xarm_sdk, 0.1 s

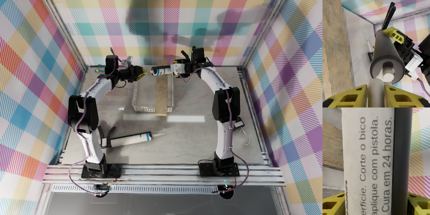R 544 -96 195, 47 69 -55, 70 8 71, 49. L 479 84 236, 35 -89 -29, -15 -36 92, 16. Camera -189 -9 980, 51 0 -86, -1 -100 -1
right.set_servo_cartesian([543.8, -95.8, 194.6, 127.7, -26.5, 126.5])
right.set_gripper_position(417)
left.set_servo_cartesian([478.6, 84.4, 236.2, 107.5, -15.2, 16.7])
left.set_gripper_position(138)

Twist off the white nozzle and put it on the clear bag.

right.set_servo_cartesian([545.2, -96.8, 194.9, 127.5, -26.1, 125.8])
right.set_gripper_position(55)
left.set_servo_cartesian([468.6, 90.2, 250.4, 106.6, -16.5, 15.5])
left.set_gripper_position(0)
